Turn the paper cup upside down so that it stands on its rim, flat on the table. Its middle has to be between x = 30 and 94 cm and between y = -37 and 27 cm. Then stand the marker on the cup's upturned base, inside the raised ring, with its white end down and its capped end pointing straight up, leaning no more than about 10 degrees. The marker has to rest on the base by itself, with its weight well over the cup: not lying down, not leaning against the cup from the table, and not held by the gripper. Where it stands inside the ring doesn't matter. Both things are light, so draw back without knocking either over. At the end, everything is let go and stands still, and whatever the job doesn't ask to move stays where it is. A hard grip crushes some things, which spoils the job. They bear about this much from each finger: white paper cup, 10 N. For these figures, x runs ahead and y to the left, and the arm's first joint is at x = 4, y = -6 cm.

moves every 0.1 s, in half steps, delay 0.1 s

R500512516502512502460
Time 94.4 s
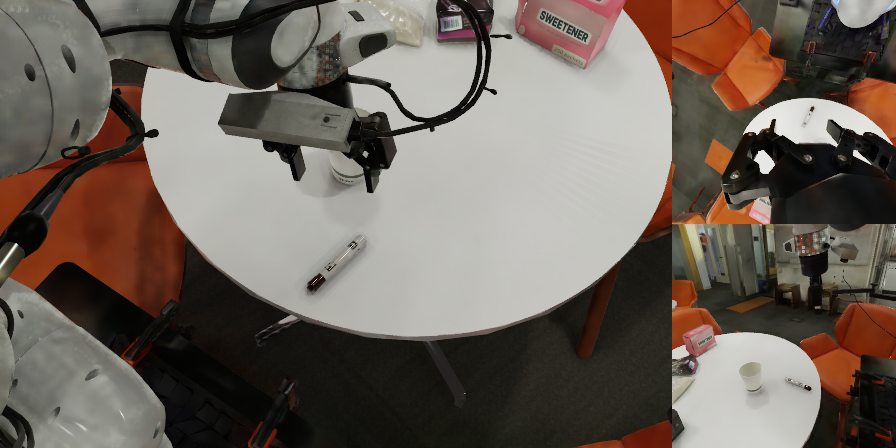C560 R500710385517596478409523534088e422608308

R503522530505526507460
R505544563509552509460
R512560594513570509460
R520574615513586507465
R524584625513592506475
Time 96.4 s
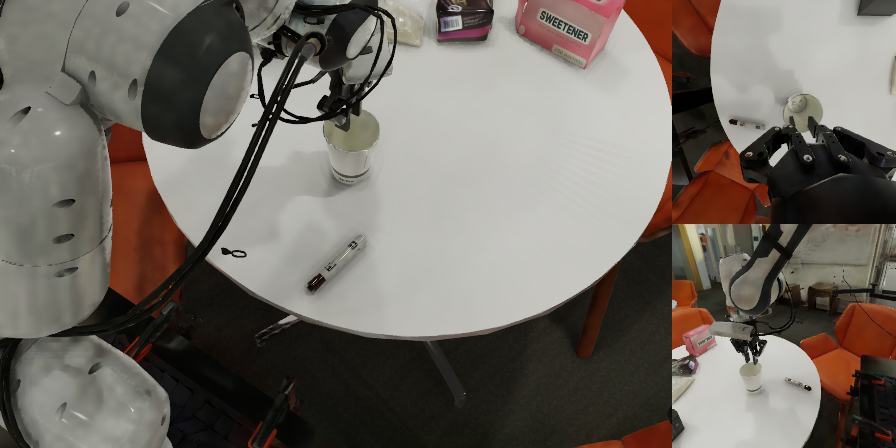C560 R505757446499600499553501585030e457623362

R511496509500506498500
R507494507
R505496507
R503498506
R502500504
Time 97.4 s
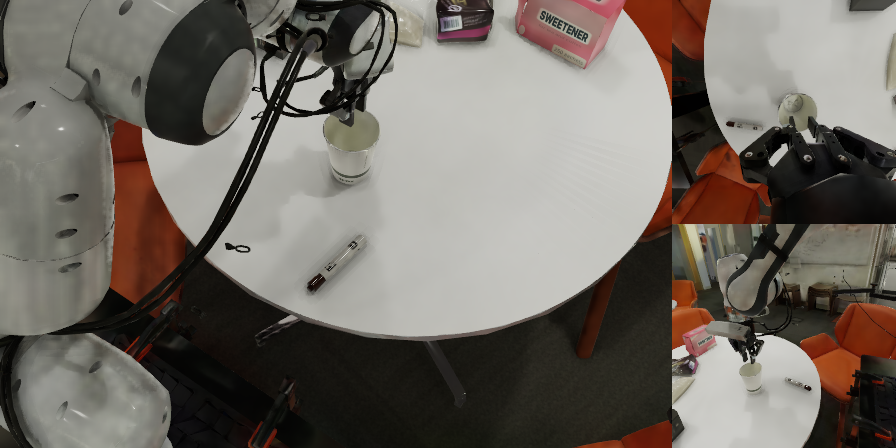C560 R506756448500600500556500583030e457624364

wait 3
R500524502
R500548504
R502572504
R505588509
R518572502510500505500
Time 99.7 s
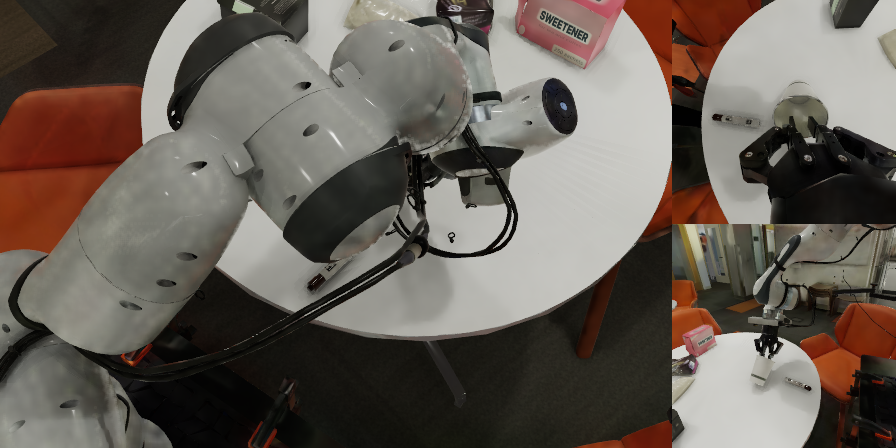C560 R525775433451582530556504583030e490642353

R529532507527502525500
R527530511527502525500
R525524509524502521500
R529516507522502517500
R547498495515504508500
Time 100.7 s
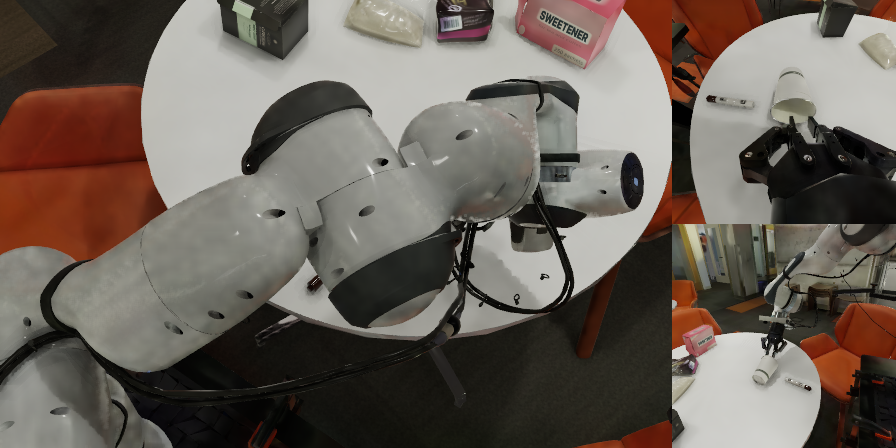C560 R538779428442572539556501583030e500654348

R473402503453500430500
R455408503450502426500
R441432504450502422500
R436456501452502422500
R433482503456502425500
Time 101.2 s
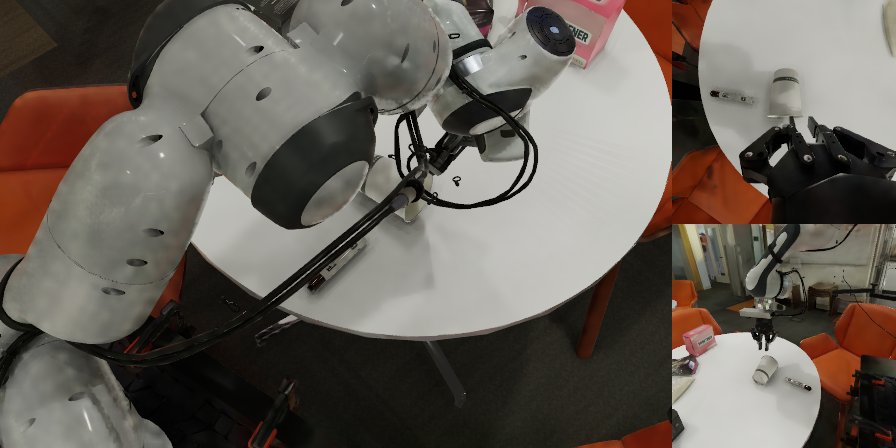C560 R536765434477597511555503583030e480635358

R433498509460502427500
R438510513462502427500
R446518518462502427500
R458522517467500436500
R468528515468500444500
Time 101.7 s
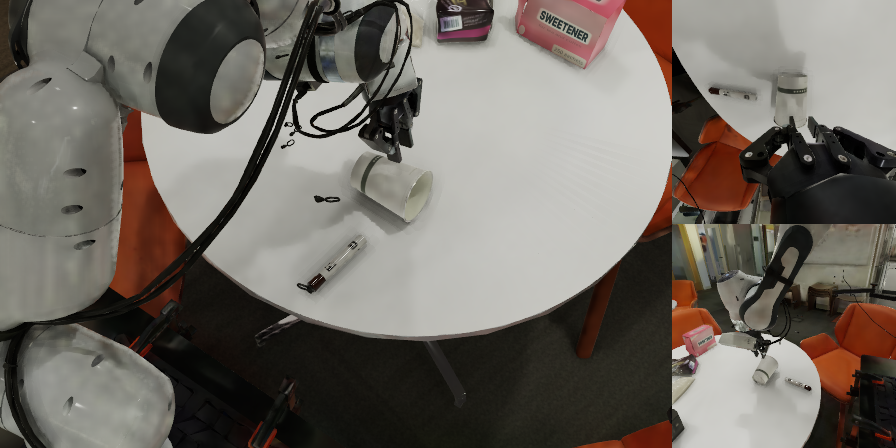C560 R523765438525595481556502583030e458630371

R487528509477500457500
R501524508481500468500
R510518505490500481500
R514510504495500491500
R512506501
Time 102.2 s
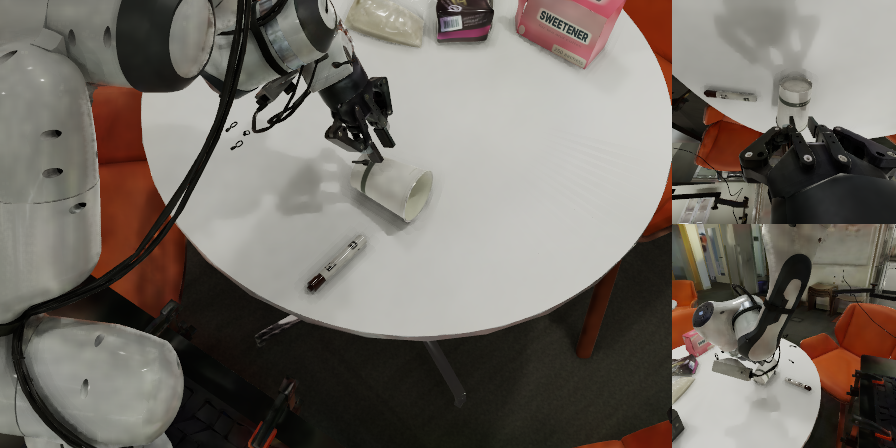C560 R519769440547582468556500583030e447635381

R508502499
R502504498
R498506498
R496506498
R496506498
R496504498
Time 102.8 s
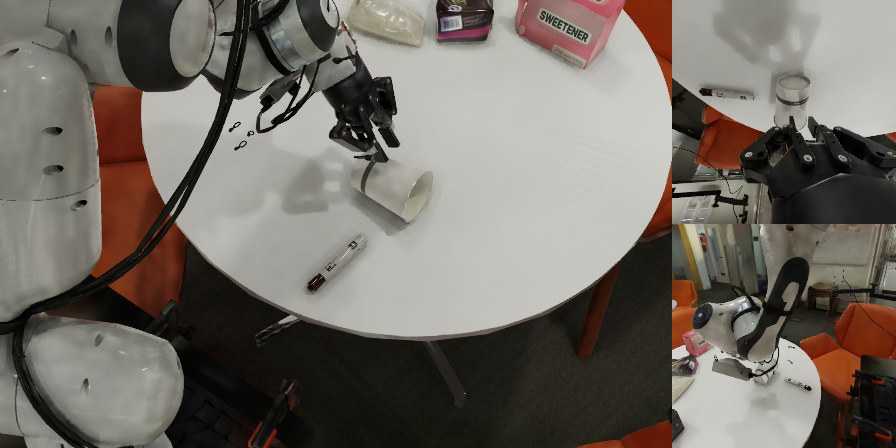C560 R520769440548582467557500582030e447637382

R496502500
hold
hold
hold
hold
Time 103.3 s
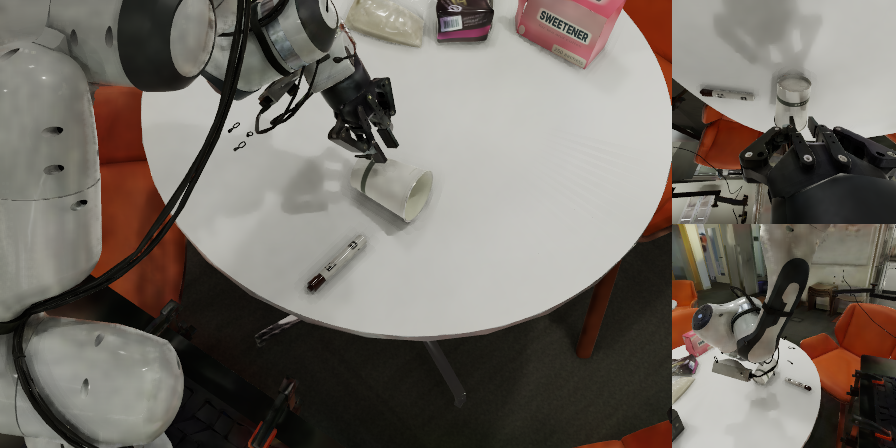C560 R520769440548582467556500583030e447637382

hold
hold
hold
hold
hold
R498504498500500500539
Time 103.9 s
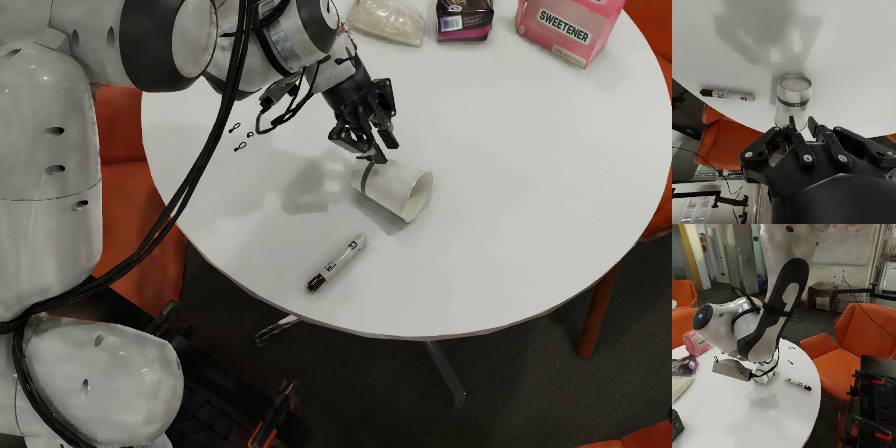C560 R520770440547582467557500582030e447637382

R498510498500500500539
R498514496500500500536
R498520496500500500527
R500524496500500500517
R500526498502500500508
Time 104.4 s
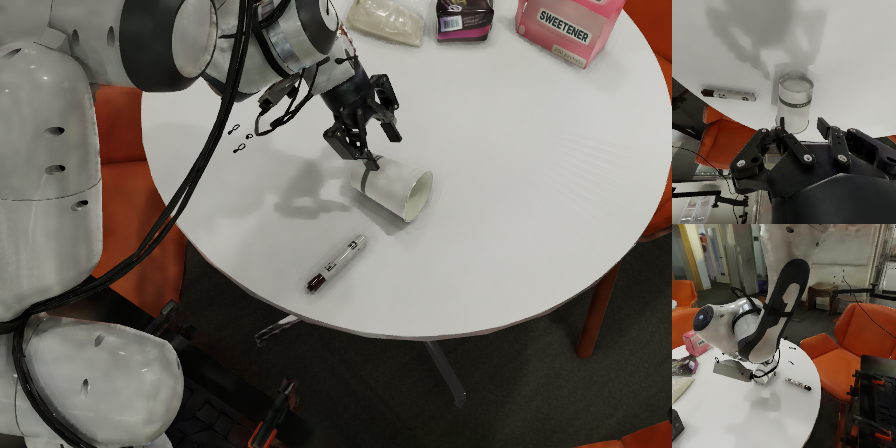C560 R519770439547582467556501583065e447637382

R502528500
R502528500
R502526500
R502528500
R500528500
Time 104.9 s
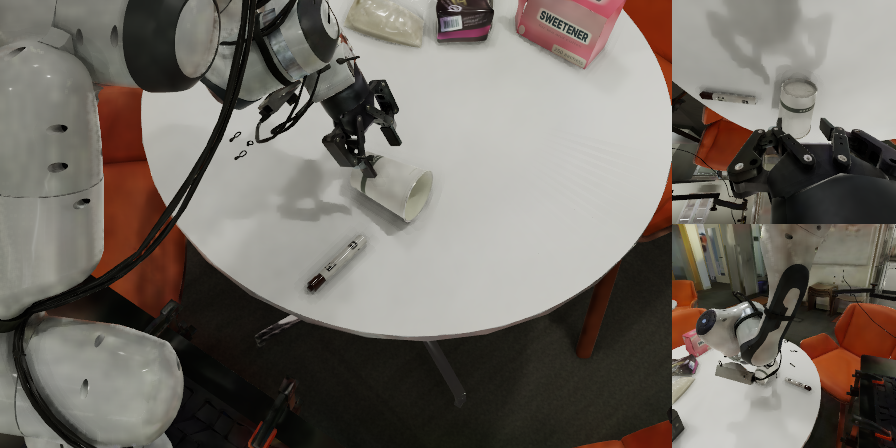C560 R519773438547582467556502583069e448638383

R500526500
R502528500
R504528500
R506526503
R506528503
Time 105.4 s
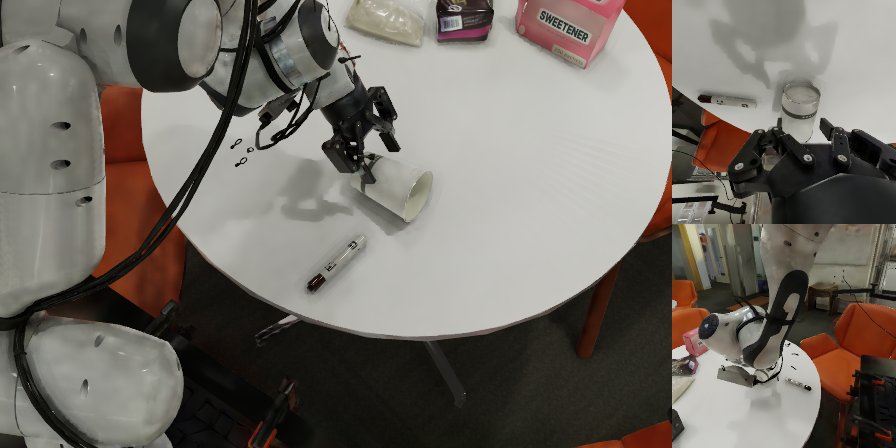C560 R519777437547582467555502583069e448640384

R508528503
R508526505
R508526505
R507524507
R509522507
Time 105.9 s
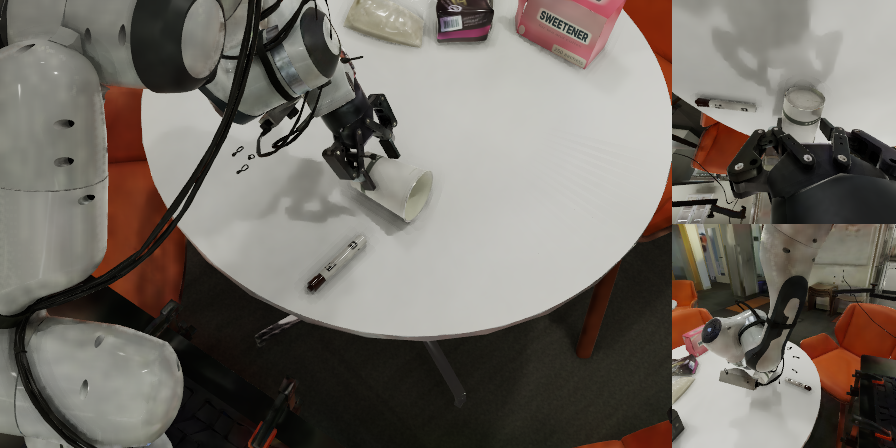C560 R519780437546582467555502583069e448641385

R509522507
R511522509502502496500
R511524509502502496500
R511524509503502494500
R511526509505502494500
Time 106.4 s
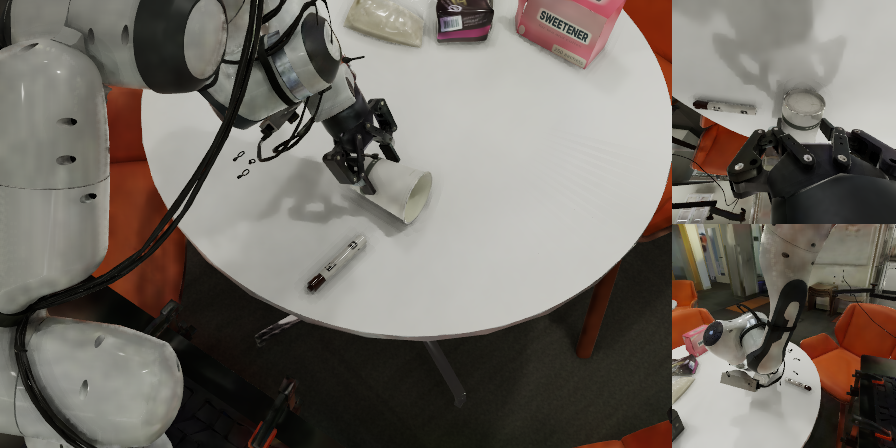C560 R519782436546582467555503583069e449642386

R511528509504502496500
R500500500500500500500
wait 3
R498482502504500504500
R496464504507500511500
R489440507517500524500
R481422508526502537500
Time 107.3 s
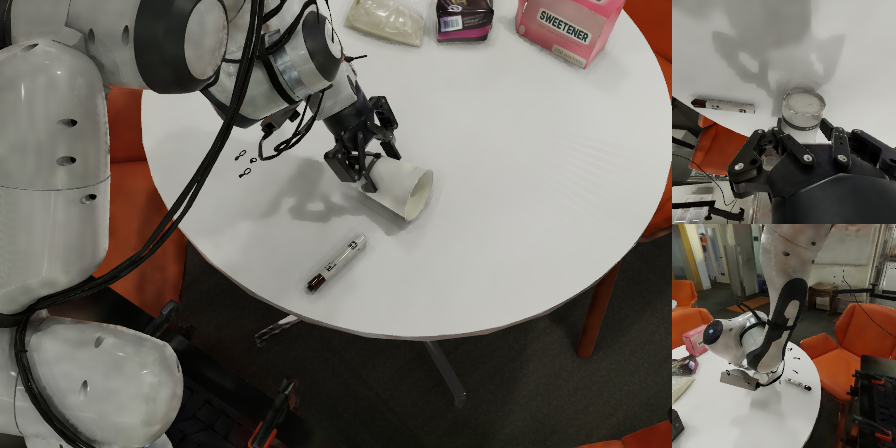C560 R520780437546583468555502584069e450641384

R473424507536502552500
R467432506543502563500
R463448506547502568500
R463460508549502570500
R463474510549502568500
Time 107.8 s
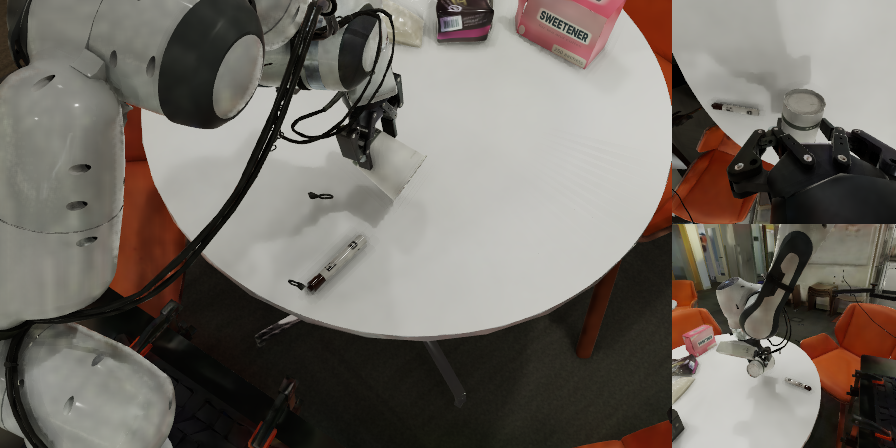C560 R516769440513598489555502584069e460630370

R462484516549502568500
R462494520549502568500
R462502520549502570500
R461512524546502572500
R464520532548502574500
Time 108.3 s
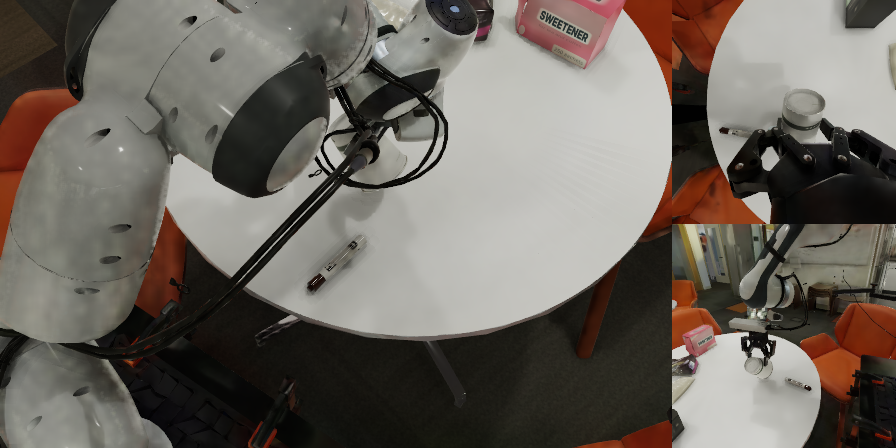C560 R510765442470594519554501584069e474629357

R469526541548502574500
R475530546548504574500
R481532546545504567500
R485530547540504561500
R491524543531504548500
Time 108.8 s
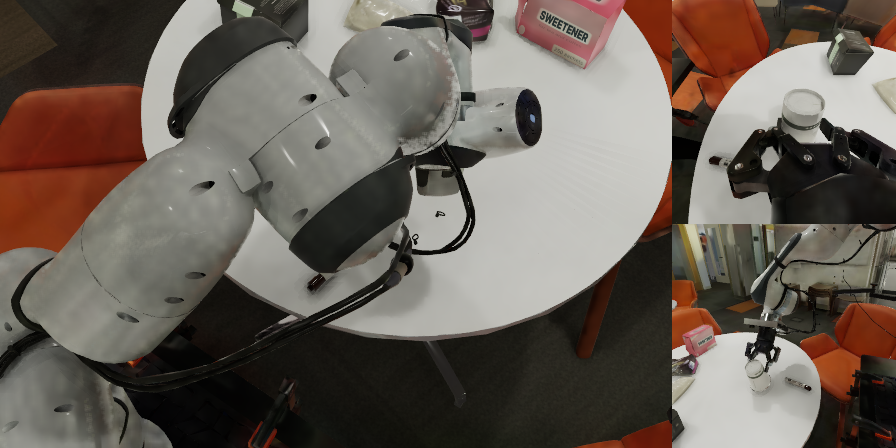C560 R503769443436565540553501585069e491641350

R494516540524506537500
R498508534515506524500
R499500526508504517500
R500496520505504511500
R500496516503504508500
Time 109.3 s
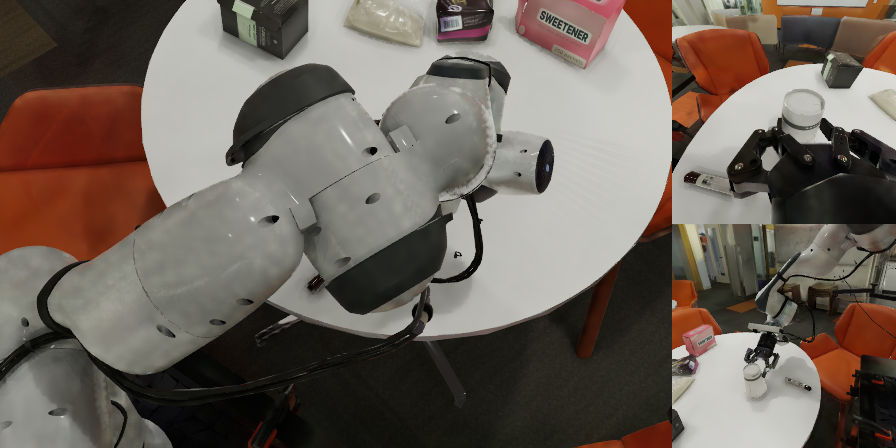C560 R502772447427550547554499584069e500653348

R500498514503504508500
R499500510501504508500
R499504508501504508500
R502506504
R502508502
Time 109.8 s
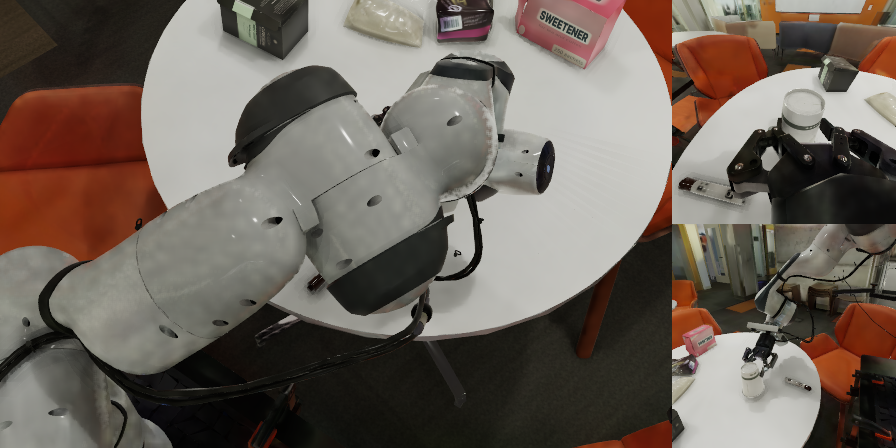C560 R502770449426547549555500584069e500654348

R502506500
hold
hold
hold
hold
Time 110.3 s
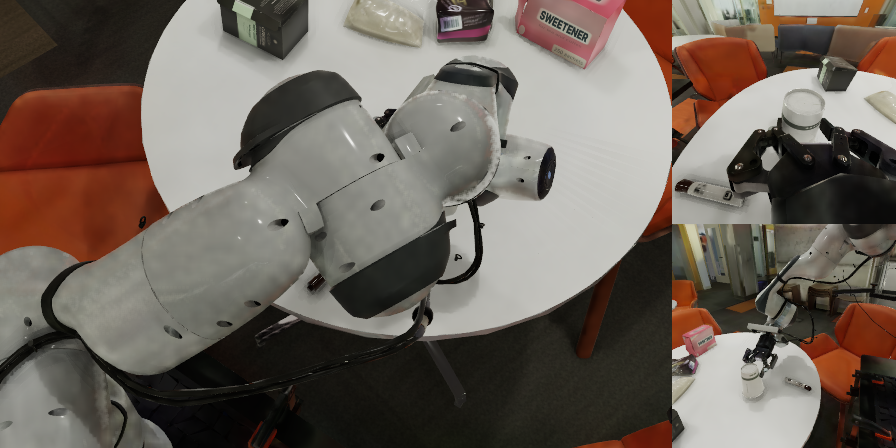C560 R502771449426545549556500583069e501655349

hold
R500504498
R500508498
R502514500
R502518502
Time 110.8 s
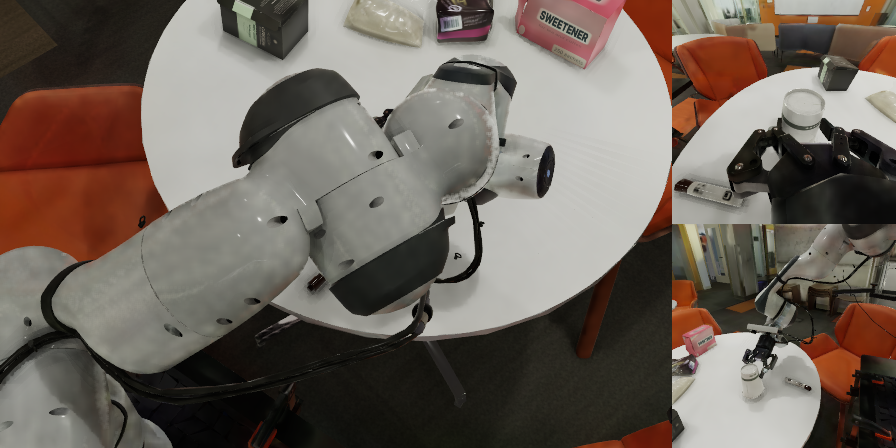C560 R502772449426546549555501583069e501656349

R502522504
R503524506
R503524506
R505524507
R504522504
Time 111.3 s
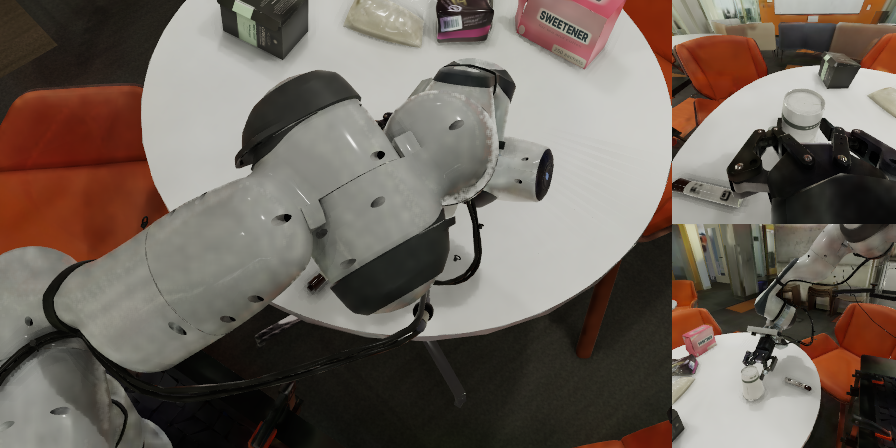C560 R502774449426546549555501583069e501657350

R504522504
R504522502
R504522502
R504518502
R504516502
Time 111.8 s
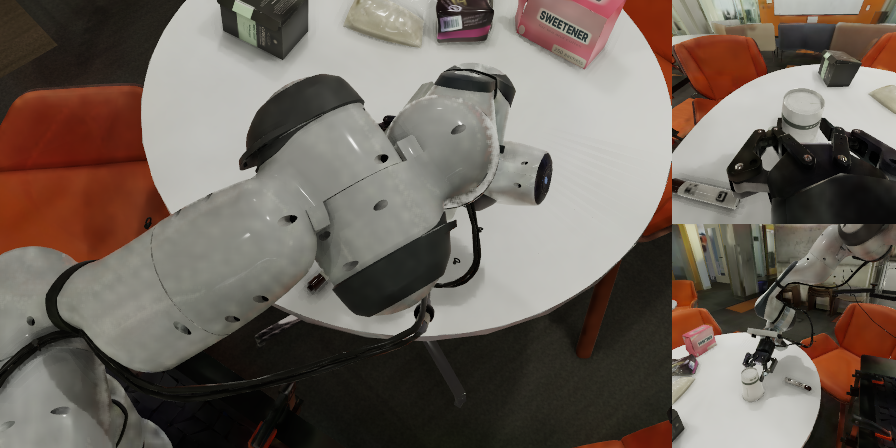C560 R502776449425545549555502583069e502659351

R504516502
R502514500
R502514500
R502514500
R502512500
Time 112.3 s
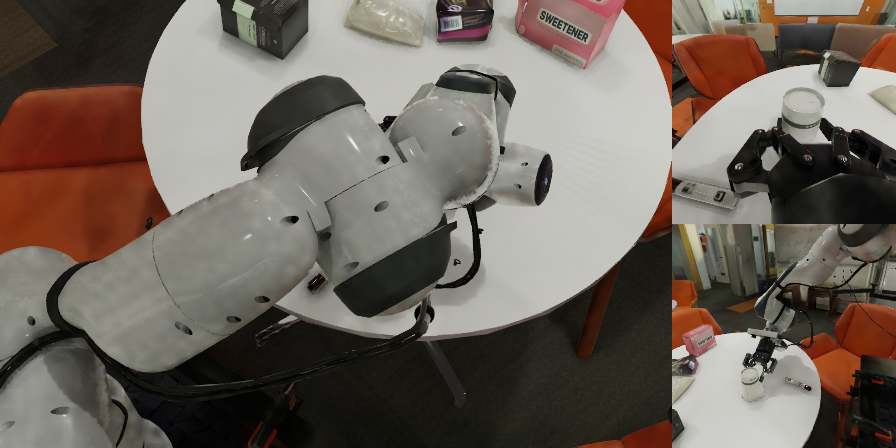C560 R502777450425545549555501583069e502660351

R502512500
R502512500
R502510500
R502510500
R502510500
R502510498498500498511
R502508498498500496511
R500508498498500498509
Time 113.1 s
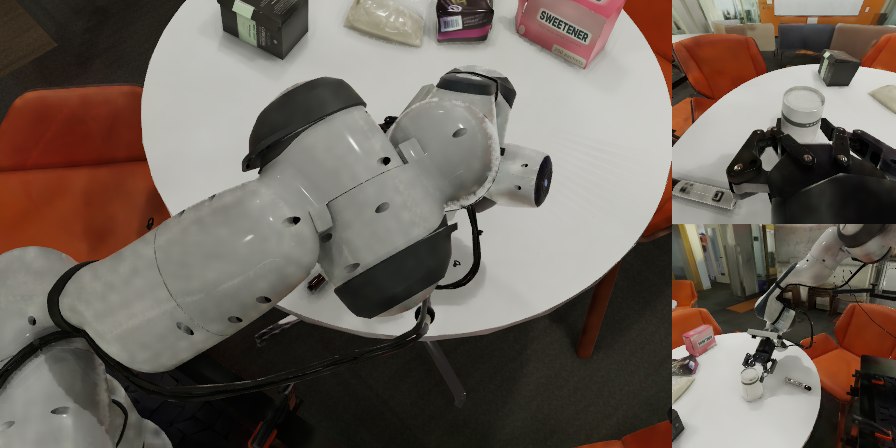C560 R503778450426545549556501583075e502660351

hold
R500496498
R502494498
R500492500
R498494500
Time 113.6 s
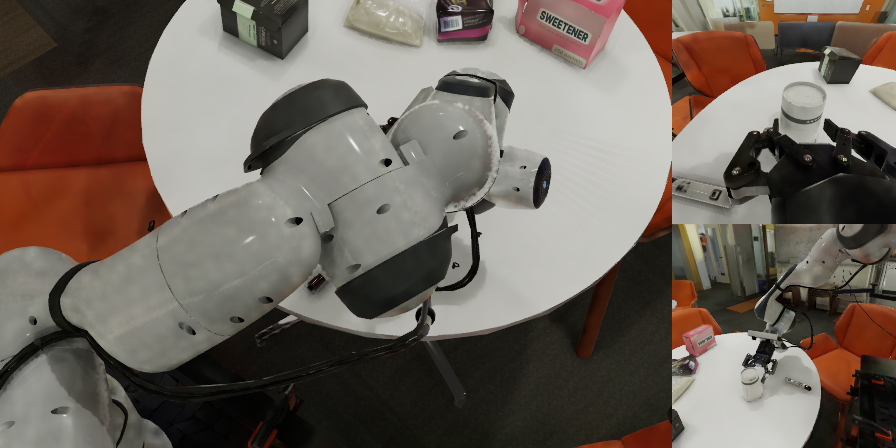C560 R503779450426546549556500583080e502661351

R496494500
R496494500
R513480487496500498500
R531468477495500493500
R550448463490498485500
R564430451482496478500
R550416449474492463500
R529410453465486452500
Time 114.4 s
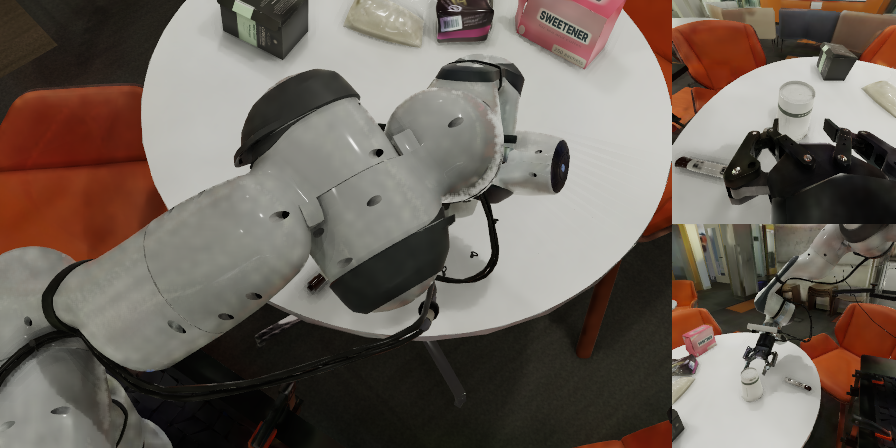C560 R511774447430554546554498584080e499655351

R503414456460478439500
R486422458459472431500
R472438445465460430500
R468452428471450432500
R466472406481438438500
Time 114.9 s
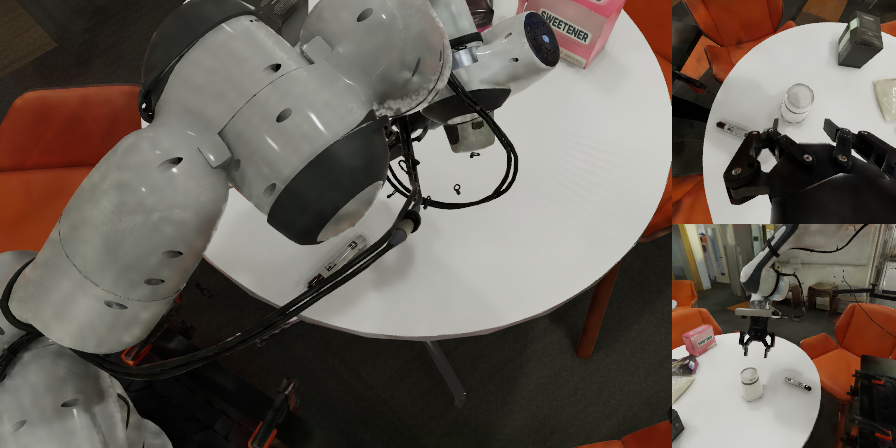C560 R513760443451585520535499594080e483635354

R468486390486430442500
R467500380494422449500
R463506375499414454500
R460516373507410458500
R458522373511408459500
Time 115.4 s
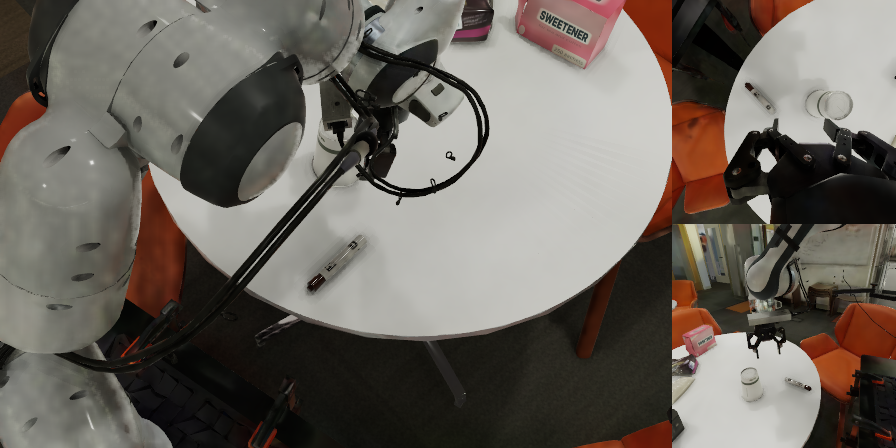C560 R509758428481598498488500599080e467621351

R456538372514412463500
R454552374516414468500
R458564389513428475500
R464572404512440481500
R476562429507456489500
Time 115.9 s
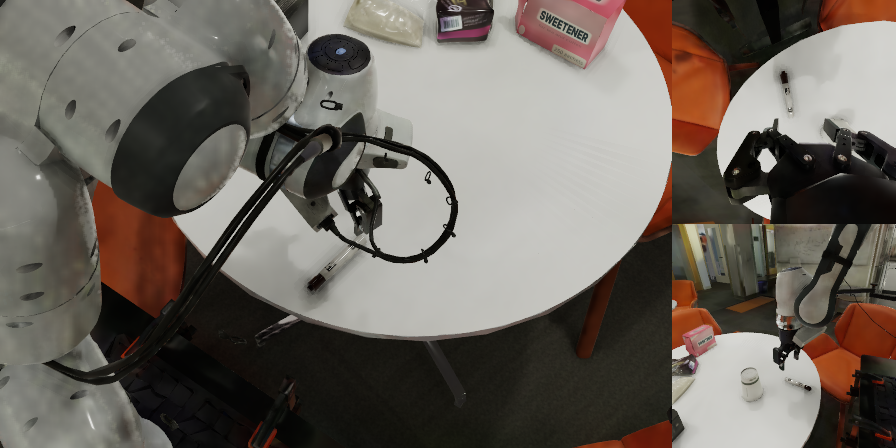C560 R502768409504600503440500580080e459615346

R483552452507470493500
R488534477504482496500
R493522489502488500500
R496514496500494500500
R500508496
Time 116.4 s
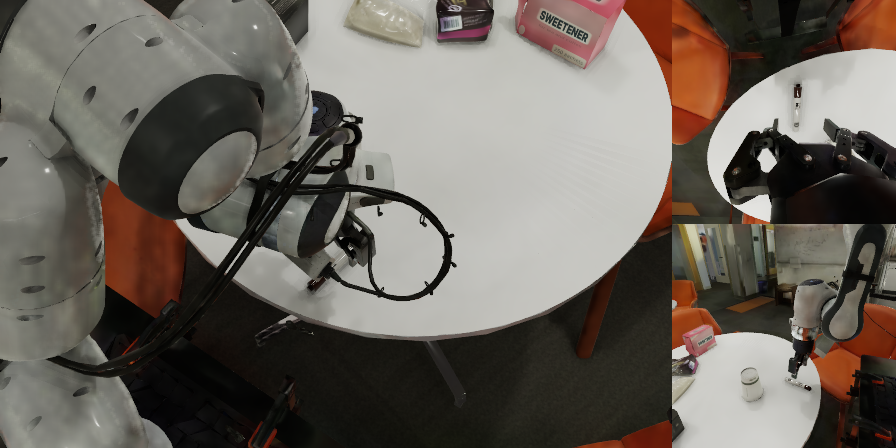C560 R499775402508599507428500570080e461617347

R500508496
R500508496
R501508494
R500506496
R500504496
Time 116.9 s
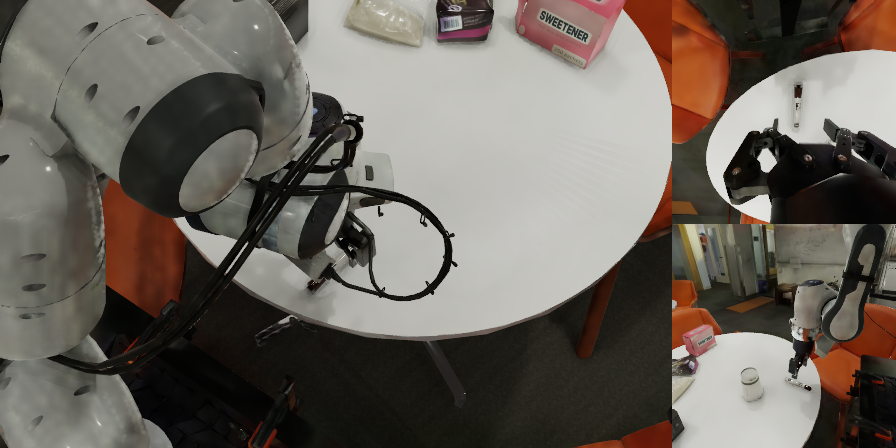C560 R499775402508599507427500569080e462617347

hold
hold
hold
hold
R500522502500500500466
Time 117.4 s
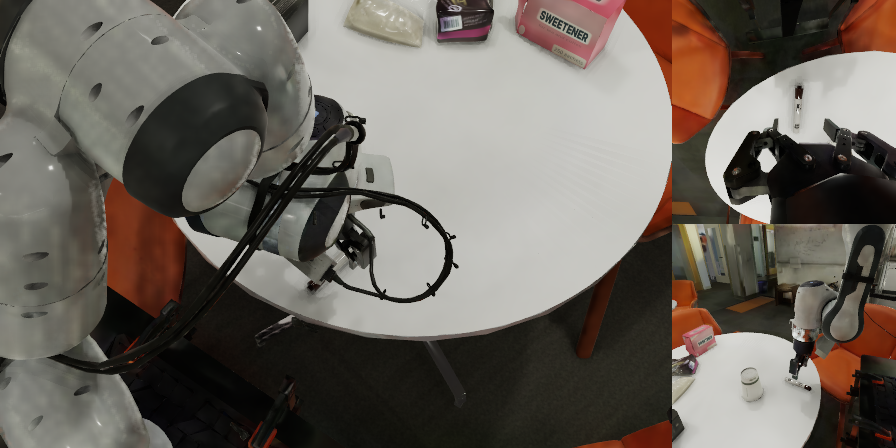C560 R499776402507599507427500568080e462618348

R501544506500500500466
R501566508500500502469
R500580514500502502479
R504572517500504502489
R506562517
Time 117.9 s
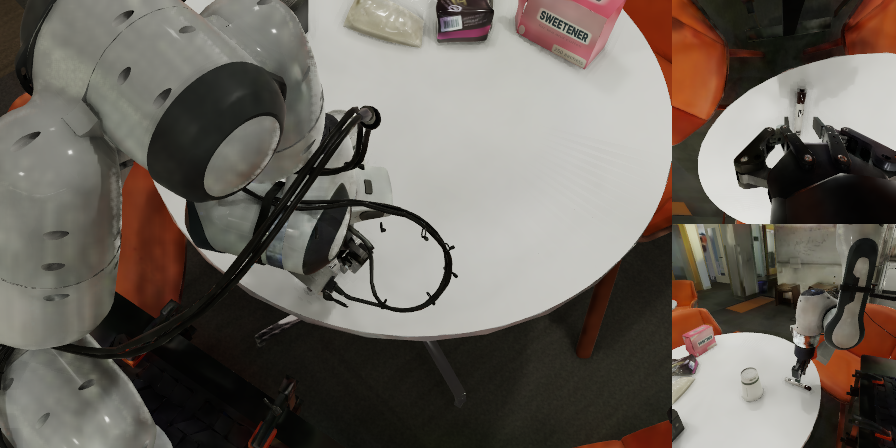C560 R499783401507599508425500567046e465621353

R506544517
R508530515
R507520513
R507514511
R505510509
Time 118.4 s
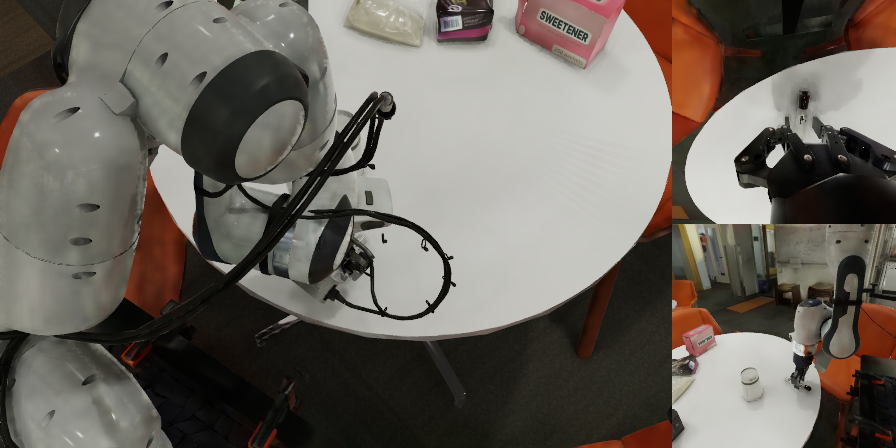C560 R499790402507599508425500566046e469627360

R503506508
R503504508
R503504508
R501502508
R501504508
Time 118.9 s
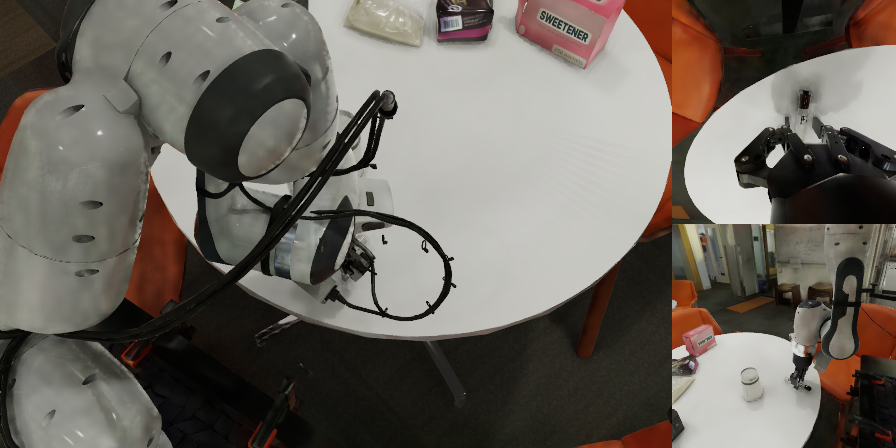C560 R500791403507599508426500567046e469628361

R500502504
hold
hold
hold
hold
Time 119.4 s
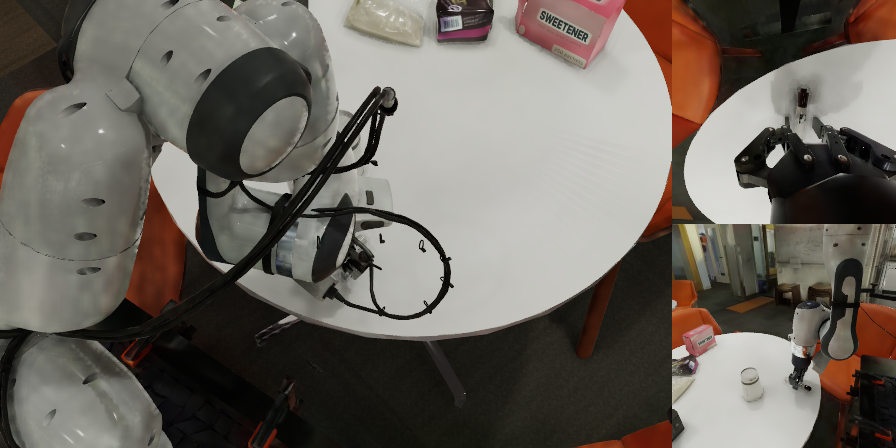C560 R500791403507599508427500568046e470629361

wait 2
R500500500500500500460
R500500500500500500460
R500500500500500500460
R500500500500500500467
R500500500500500500477
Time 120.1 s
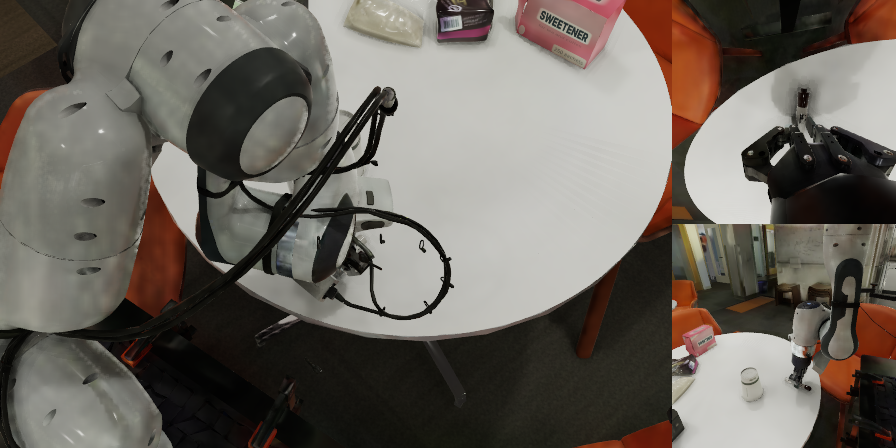C560 R500791403507599508427500568020e470628361

R500500500500500500483
R500500500500500500483
R500500500500500500483
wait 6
R500478500496506504490
R500456500491512507490
R504416504484526516490
R509376507477538524490
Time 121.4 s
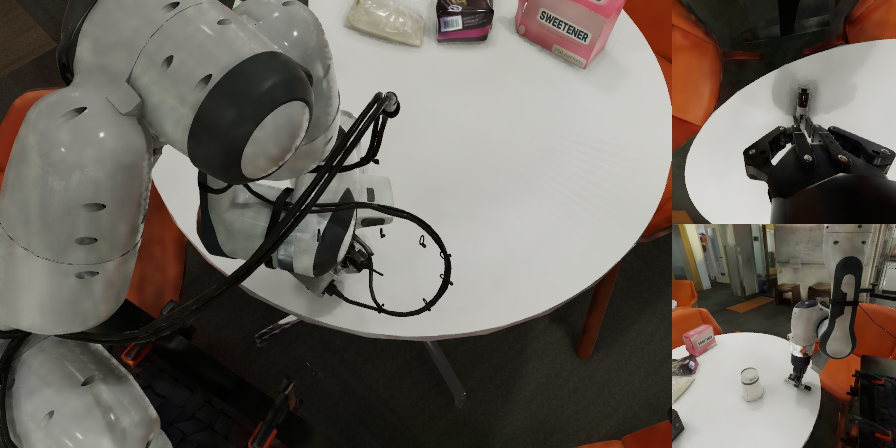C560 R499790404505600505429500571017e469627359

R516356516474548533490
R520352522471554541490
R518372534474558549490
R517394548478560556490
R518418558485564563490
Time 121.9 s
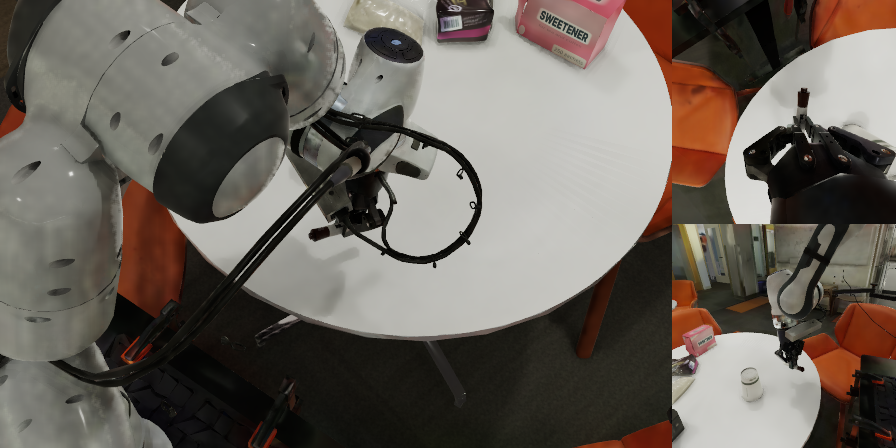C560 R504767407482598489457503590017e466619347

R521434567489568565490
R522446575495570568490
R525450579498570570490
R527450579504570571490
R531448582510568570490
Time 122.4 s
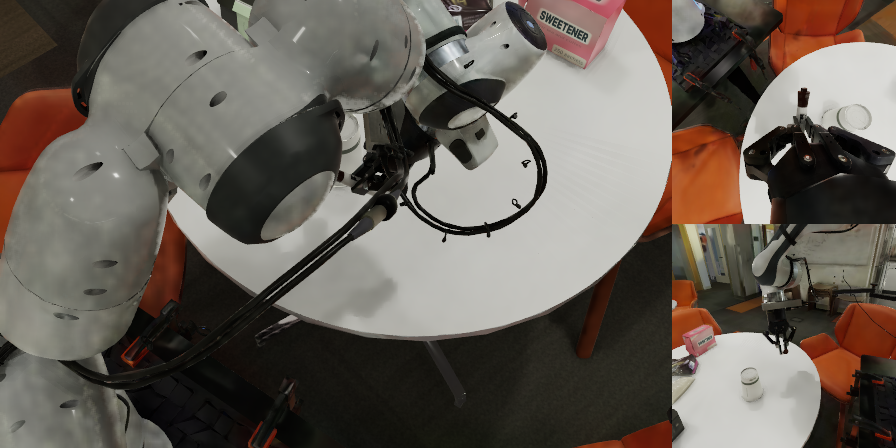C560 R507753416445583498499502600017e477626347

R531450580517568568490
R533452580521568567490
R532460578527568563490
R532464576531568562490
R530472572536566558490
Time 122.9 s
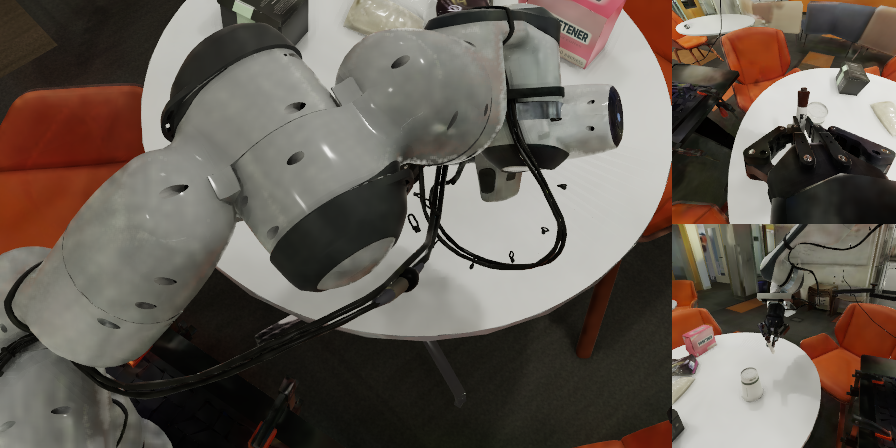C560 R513747428424555535542500591017e490637344

R531476570540566557490
R527480561539560549490
R524486553540554539490
R520488540533542526490
R517488532526534517490
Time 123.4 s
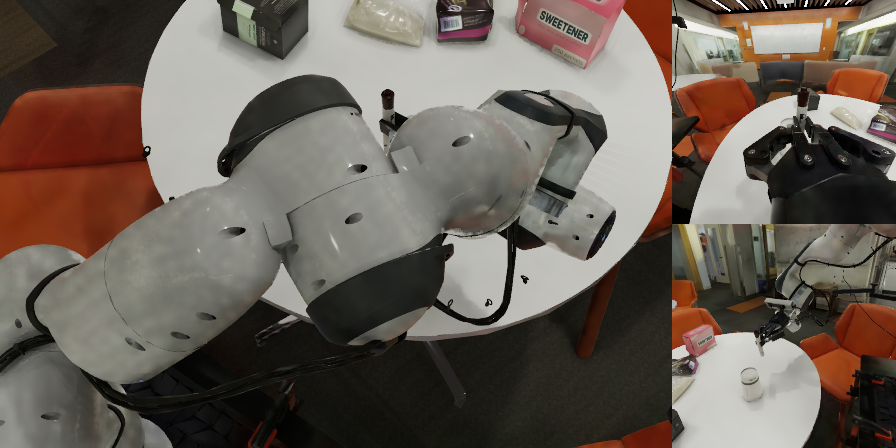C560 R518746438432521570572503569017e499645338

R512484523519522508490
R510482517512514501490
R509482513508510499490
R509482511508510497490
R509482511508510499490
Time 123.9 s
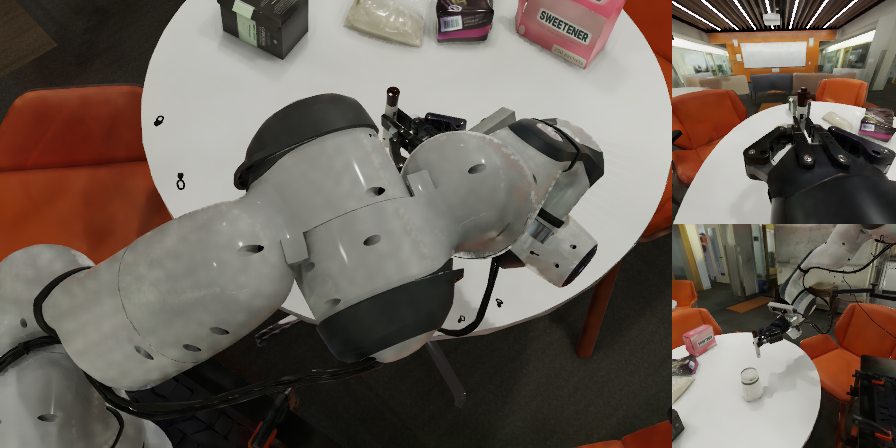C560 R519746441437513576577503563017e501648336

R509482509506510499490
R506486505504506498490
R502490500
R498494498
R498496498
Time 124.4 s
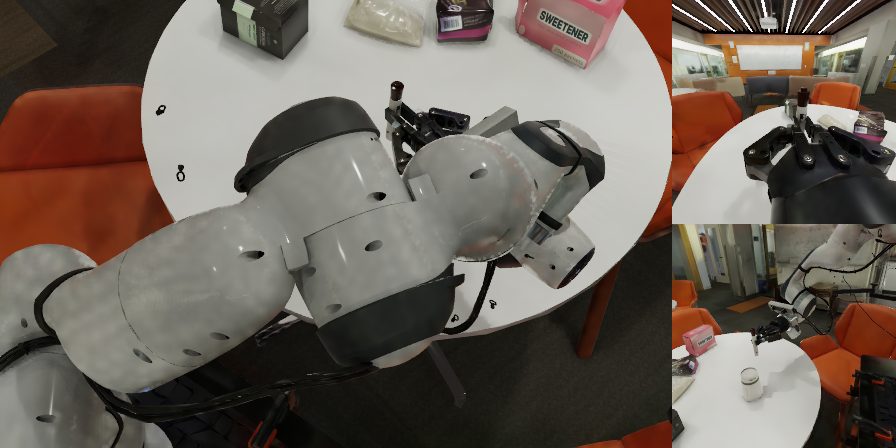C560 R520745442440510579580501561017e501648335

R498496498
hold
hold
hold
hold
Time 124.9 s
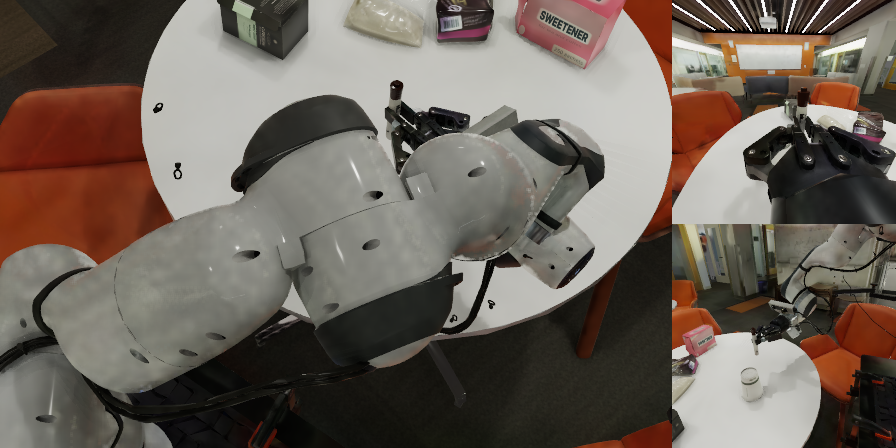C560 R520744442440511579580500560017e501647335

hold
hold
R483502488
R466502476
R440500457
R424498441
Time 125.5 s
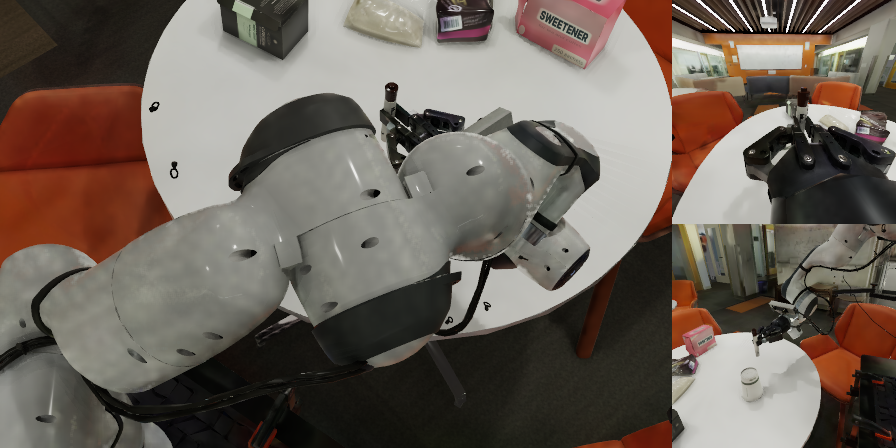C560 R517744441439511579579501561017e500646334

R420496437
R424496439
R447504456
R467514472
R485516486
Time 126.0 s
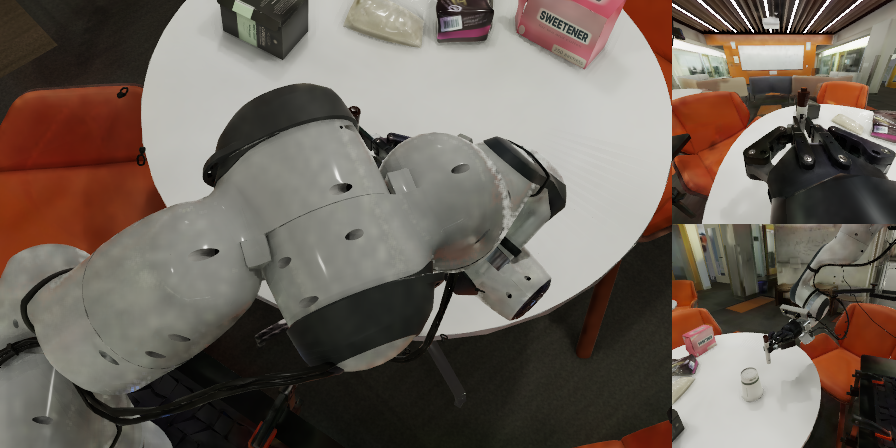C560 R504746431439511579579502561017e496639331

R496516496
R502512500
R504512502
R506510505
R504508504
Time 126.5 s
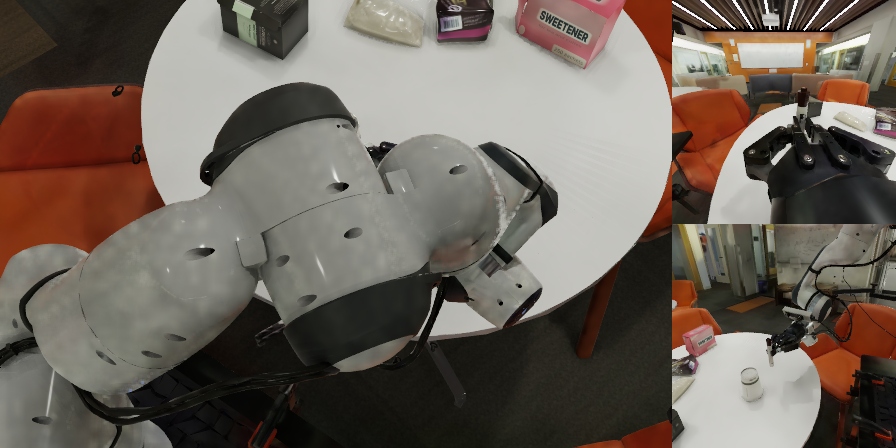C560 R503748429440512579580502560017e496639331

R504508504
R504508504
R504506504
R504506504
R503506506
R503506506
R505504507
R506502505
